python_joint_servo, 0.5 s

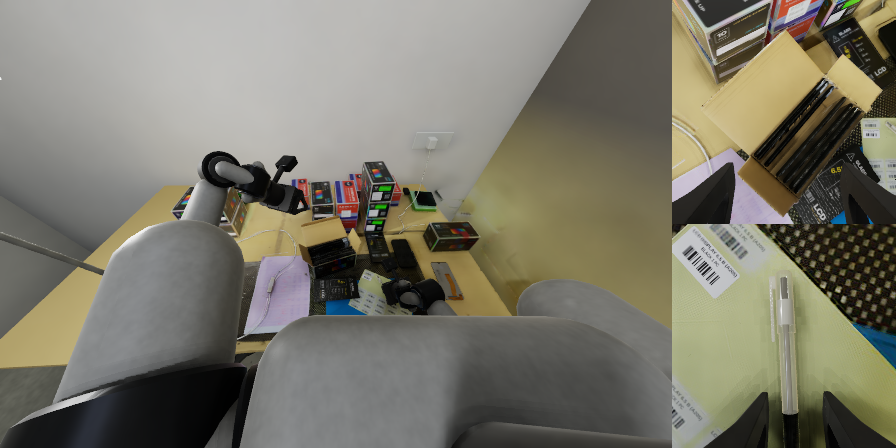R joints 30 30 -13 -131 7 61 -1, 377 -136 18, 44 17 -88, 35 -93 0, 26. L joints -6 37 12 -136 81 89 20, 489 173 332, 48 -41 -77, -47 -87 17, 53. Torso joints 703. Base. Camera 64 58 695, 69 0 -72, 0 -100 0
right.servo_j([0.524, 0.525, -0.232, -2.278, 0.119, 1.061, -0.024])
right.gripper.move(0.026)
left.servo_j([-0.103, 0.641, 0.206, -2.372, 1.415, 1.560, 0.341])
left.gripper.move(0.053)
torso.move(0.703)
base.move(0.000, 0.000, 0.000)

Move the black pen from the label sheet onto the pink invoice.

right.servo_j([0.523, 0.525, -0.232, -2.282, 0.119, 1.070, -0.024])
right.gripper.move(0.000)
left.gripper.move(0.054)
